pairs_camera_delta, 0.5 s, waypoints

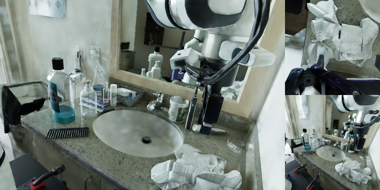R 157 74 427, -9 91 41, 31 -36 88, 87. Camera 427, 10 -92 -39

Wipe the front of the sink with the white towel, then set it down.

position x=+5 y=+0 z=-2 rotation rx=-0.9 ry=+0.0 rz=+0.4 grip=+1
